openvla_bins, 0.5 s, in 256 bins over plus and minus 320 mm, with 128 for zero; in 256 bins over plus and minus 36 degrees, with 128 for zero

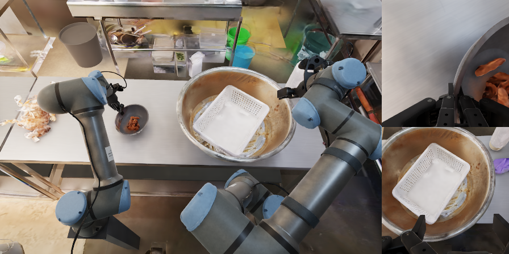R 383 -112 871, -3 7 100, 100 3 3, 88. L -453 -91 1497, 28 64 71, 85 19 -50, 4. Camera 1270, 2 -54 -84

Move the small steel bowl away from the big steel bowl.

128 128 128 128 128 128 255 128 128 128 128 128 128 92
